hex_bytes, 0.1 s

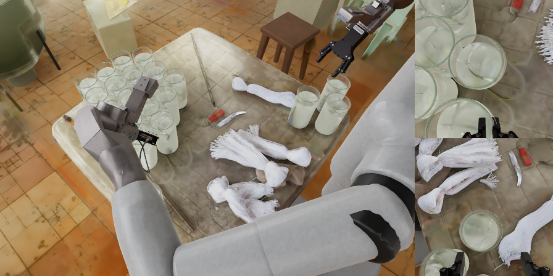R 384 616 705, -53 81 -25, -43 0 90, 69. L -166 690 475, 21 87 45, 91 0 -41, 7. Camera 857, 0 82 57, 100 0 0

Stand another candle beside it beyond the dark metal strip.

80080080080080080001E7EB8037FA8037FB7EDFFF
